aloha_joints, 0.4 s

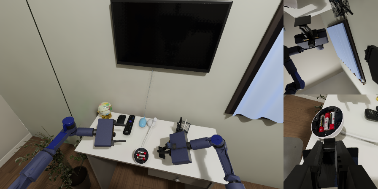R joints -86 88 94 -94 58 89 -91, 444 -121 101, 15 83 -54, 98 -8 16, 11. L joints 47 93 -75 -45 -93 75 -66, 526 84 154, 3 -99 -10, 93 -1 38, 80. Base. Camera 40 -3 783, 80 -2 -60, -2 -100 1
[0.824, 1.625, -1.309, -0.782, -1.620, 1.311, -1.154, 0.98, -1.510, 1.540, 1.648, -1.647, 1.019, 1.556, -1.589, 0.14, 0.000, 0.000, 0.000]

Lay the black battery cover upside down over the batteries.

[0.824, 1.625, -1.309, -0.782, -1.620, 1.311, -1.154, 0.98, -1.514, 1.539, 1.662, -1.633, 1.057, 1.559, -1.616, 0.00, 0.000, 0.000, 0.000]
